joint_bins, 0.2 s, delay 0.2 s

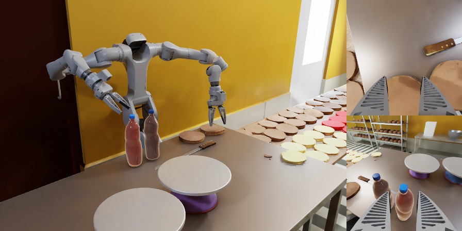R joints -147 -52 86 -137 73 -60 28, 403 -383 308, 73 33 -61, 41 -91 0, 69. L joints 22 70 66 -108 -131 68 52, 491 263 84, 23 -9 -97, -32 -95 1, 89. Camera 1669 -1187 812, -70 63 -34, 67 74 0

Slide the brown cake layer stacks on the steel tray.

128 128 128 128 128 128 128 149 115 131 145 125 131 124 121 191
